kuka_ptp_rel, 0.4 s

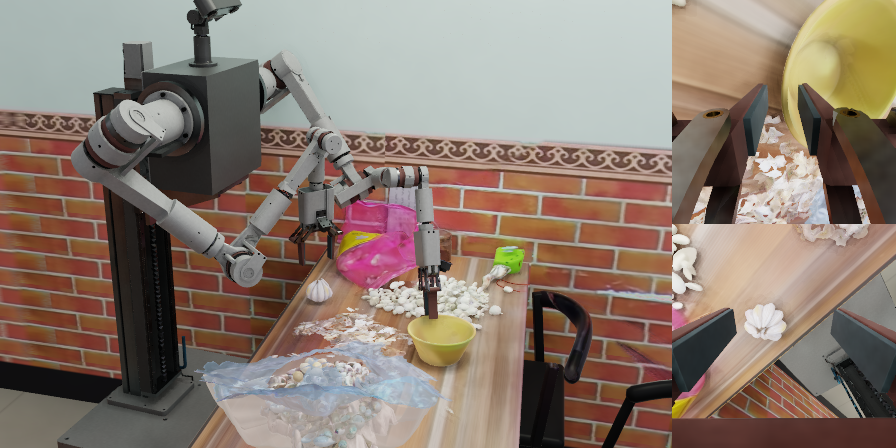R joints 131 -115 -126 -90 11 137 89, 269 36 134, -1 0 -100, -63 -78 0, 73. L joints -128 -100 145 -78 -26 85 -89, 580 -32 76, 18 -32 -93, 46 -81 37, 24. Camera 942 -1678 904, -32 88 -34, 94 34 0

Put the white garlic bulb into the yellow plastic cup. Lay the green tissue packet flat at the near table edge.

R: PTP_REL {A1 3.52, A2 0.48, A3 -10.22, A4 7.98, A5 12.24, A6 -9.43, A7 14.80}
R: GRIP(78.0)
L: PTP_REL {A1 -3.98, A2 1.27, A3 -1.16, A4 -3.80, A5 -3.54, A6 5.20, A7 -1.28}
L: GRIP(78.2)
